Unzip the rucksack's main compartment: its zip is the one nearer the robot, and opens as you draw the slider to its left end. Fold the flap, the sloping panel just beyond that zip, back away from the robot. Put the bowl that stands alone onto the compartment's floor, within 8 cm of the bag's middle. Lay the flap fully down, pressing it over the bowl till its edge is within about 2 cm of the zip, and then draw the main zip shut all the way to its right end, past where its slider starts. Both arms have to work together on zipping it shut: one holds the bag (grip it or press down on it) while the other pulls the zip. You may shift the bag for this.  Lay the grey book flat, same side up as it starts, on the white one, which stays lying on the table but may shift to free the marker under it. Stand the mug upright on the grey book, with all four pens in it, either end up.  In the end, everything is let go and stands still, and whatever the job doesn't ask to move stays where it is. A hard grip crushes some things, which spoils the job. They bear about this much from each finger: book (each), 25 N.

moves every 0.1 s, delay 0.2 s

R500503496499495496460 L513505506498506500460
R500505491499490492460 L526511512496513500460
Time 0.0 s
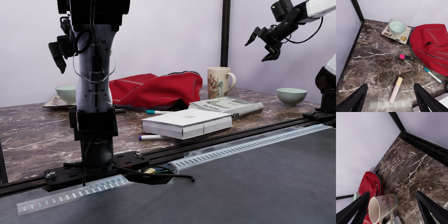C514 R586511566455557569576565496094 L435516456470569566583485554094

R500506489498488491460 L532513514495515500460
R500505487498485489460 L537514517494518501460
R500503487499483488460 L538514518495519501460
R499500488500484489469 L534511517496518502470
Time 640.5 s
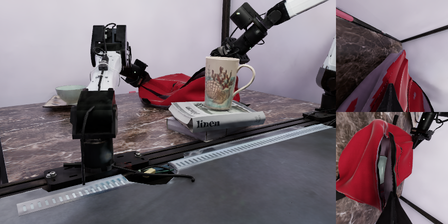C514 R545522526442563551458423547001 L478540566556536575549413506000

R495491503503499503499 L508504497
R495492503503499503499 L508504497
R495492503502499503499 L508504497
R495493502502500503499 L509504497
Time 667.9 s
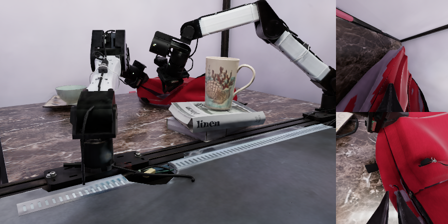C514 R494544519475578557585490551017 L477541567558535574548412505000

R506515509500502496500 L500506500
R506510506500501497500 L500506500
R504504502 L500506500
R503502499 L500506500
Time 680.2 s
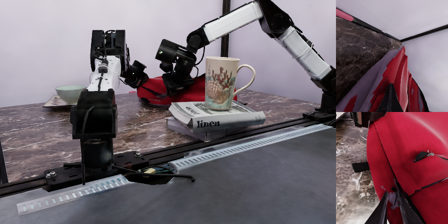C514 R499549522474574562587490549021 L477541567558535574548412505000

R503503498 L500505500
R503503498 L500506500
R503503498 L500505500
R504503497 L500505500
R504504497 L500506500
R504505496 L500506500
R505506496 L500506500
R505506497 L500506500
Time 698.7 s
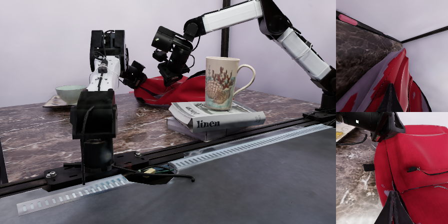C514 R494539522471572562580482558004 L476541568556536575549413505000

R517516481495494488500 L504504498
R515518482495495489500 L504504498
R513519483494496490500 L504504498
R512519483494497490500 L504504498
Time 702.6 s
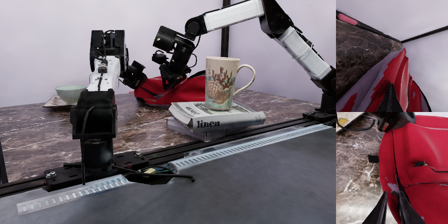C514 R495541518470578555574482565025 L476541567556536575549413505000

R504501501 L504504498
R504501500 L504504498
R503500500 L504504498
R502499500 L503504498
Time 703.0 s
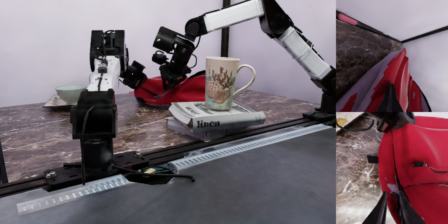C514 R496541518471577556574481564025 L476541567556536575549413505000

R501497500 L503504498
R500496500 L504504498
R500496500 L504504498
R500494500499500500500 L504504498
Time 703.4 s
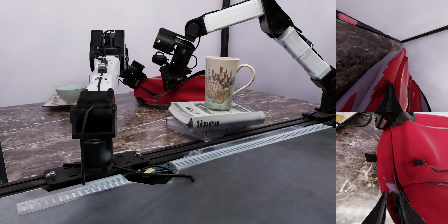C514 R496542519472578556574480564025 L476541567556536575549413505000

R500493500498499499500 L503504498
R500491500497498499500 L504504498
R499489500496497499500 L504504498
R499488500495497499500 L504504498
R499488500493497499500 L503504498
R499490499494497499500 L503504498
R499493497495497499500 L504504498
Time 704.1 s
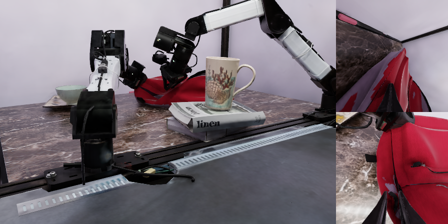C514 R496540519472578555573480566025 L476541567556536575549413505000

R500497496496498499500 L504504498
R500497495496498499500 L504504498
R499497495496498500500 L503504498
R499497496496499500500 L503504498
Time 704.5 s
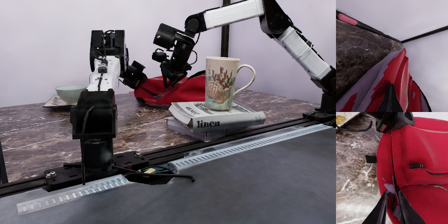C514 R497539520472579554572480567025 L476541567556536575549413505000

R498496496497499500500 L504504498
R499497498 L504504498
L504504498
R502505500 L503504498
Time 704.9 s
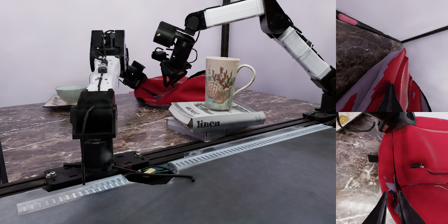C514 R496537519470580552571482568025 L476541567556536575549413505000

R502505501 L504504498
R501504501 L504504498
R501504501 L504504498
R500504501 L503504498
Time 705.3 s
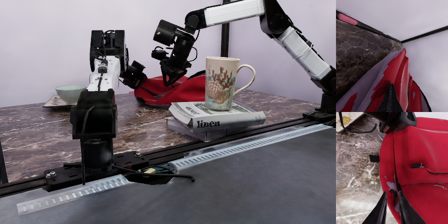C514 R496537519471581551571483568025 L476541567556536575549413505000

R500504500 L503504498
R500504500 L503504498
R500503501 L504504498
R500503500500496499500 L504504498
R500503499499492499500 L504504498
R499503499499489498500 L503504498
R497498498498487500500 L503504498
R493487498498485503500 L504504498
R492483496498484504500 L504504498
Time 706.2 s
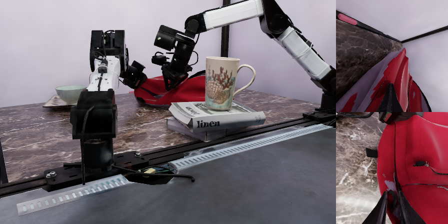C514 R498543519473584548565479573025 L476541567556536575549413505000

R493479496498488505491 L504504498
R493478496499492506491 L504504498
R493479497500495506485 L504504498
R494480497500497506488 L503504498
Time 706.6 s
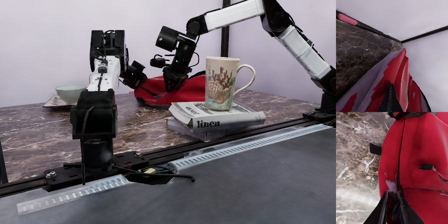C514 R498543519470585543556479580017 L476541567556536575549413505000

R494479498500498506490 L503504498
R495479498500498507500 L503504498
R495479498500499506500 L504504498
R495480498500499506500 L504504498
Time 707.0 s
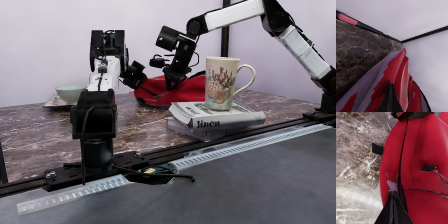C514 R497544518469585542555479581004 L476541567556536575549413505000

R493482499500500506497 L504504498
R492483500500500506497 L504504498
R493484501501500506497 L503504498
R493485501501500506497 L504504498
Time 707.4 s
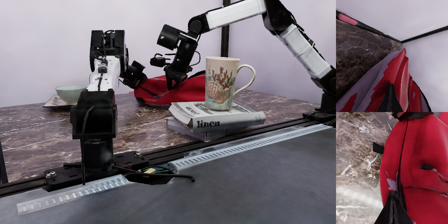C514 R498542518468585541554480582004 L476541567556536575549413505000

R493487502502501505497 L504504498
R493489504502501505497 L505504498
R493491505503501504497 L506504498
R493492505503501504497 L506504498
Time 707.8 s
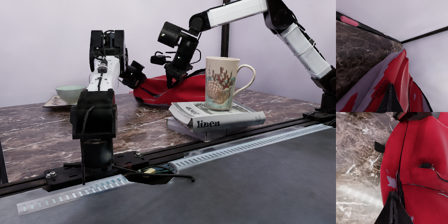C514 R498541517467586540553482583004 L475541568556536575549413505000

R493492504503501504497 L506504498
R493492505503501504497 L506504498
R494492505503501504497 L506504498
R494492505503501504497 L506504498
R494493504502501504497 L506504498
R494493504502501503497 L507504498
R496494504502501503497 L507504497498502499500
R496495503502501502497 L508504497498502499500
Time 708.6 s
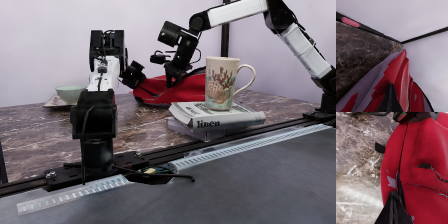C514 R497540517466585540554483583004 L474541568555536576549413505000

R497495503502501502497 L508504497498502499500
R498495503 L508504497498502499500
R498496503 L508504497498503499500
R499496503 L509504496498503498500
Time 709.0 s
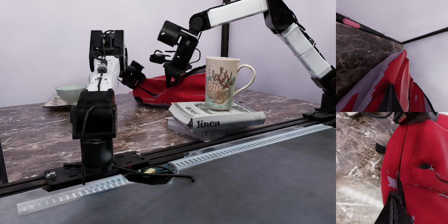C514 R497540517465585540554484583004 L474541568554536576549413505000

R499497503 L509504496498503498500
R500497503 L509504496498503498500
R500497503 L510504496498503498500
R500497502 L509504496498503498500
R499497502 L509504496498503498500
R499497502 L510504496498503498500
R499497502 L510504496498503498500
R500498502 L510504496497503498500
